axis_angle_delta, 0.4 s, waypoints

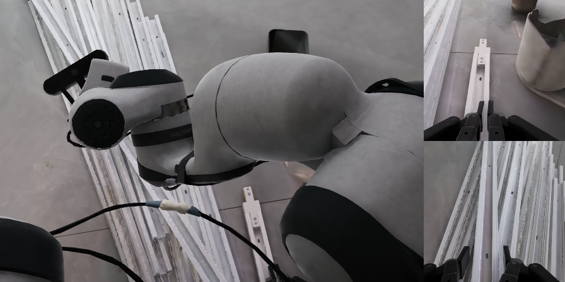R 513 222 73, 56 25 -79, 58 -80 15, 48. L 193 -144 22, 76 17 -63, 23 -97 2, 9. Camera 47 -35 883, 43 2 -90, 6 -100 0

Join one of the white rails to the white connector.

right position: 0.0 0.0 0.0; rotation: 0.66 -0.75 0.07 0.1; gripper: 0.8
left position: 0.0 0.0 0.0; gripper: 0.0
